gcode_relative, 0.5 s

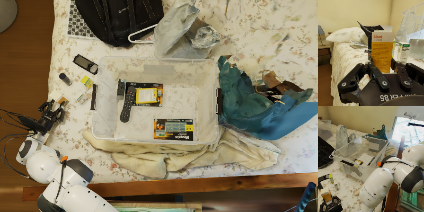R 599 452 62, 91 -42 3, -42 -91 1, 46. Camera 251 -68 1423, 24 1 -97, 3 -100 0

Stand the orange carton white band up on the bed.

G91 G1 X-0.2 Y5.3 Z4.6 A-0.4 B-0.5 C0.6 S71.5
